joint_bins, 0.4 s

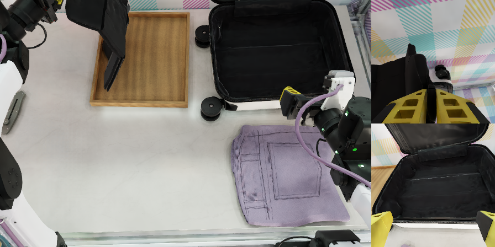R joints 0 58 32 4 -9 7, 350 -281 195, 92 15 -37, 9 -98 -16, 93. L joints 8 111 88 25 41 -84, 580 271 324, 84 -55 1, -8 -10 99, 9. Camera -7 10 870, 39 -1 -92, -3 -100 -1

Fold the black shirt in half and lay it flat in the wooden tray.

128 128 128 128 128 128 255 111 134 107 153 112 131 0
